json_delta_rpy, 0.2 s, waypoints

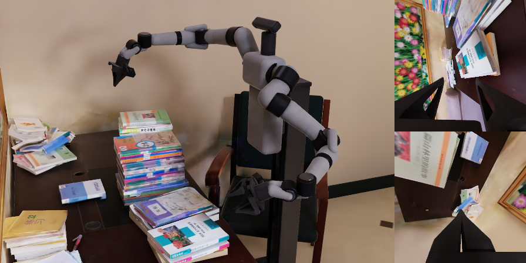R 547 -401 432, 36 -5 -93, 90 26 33, 0. L 313 409 192, 74 -48 -47, -46 14 -88, 66. Camera 922 1696 967, -33 -88 -34, -94 35 0

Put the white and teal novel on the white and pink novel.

{"done": true}
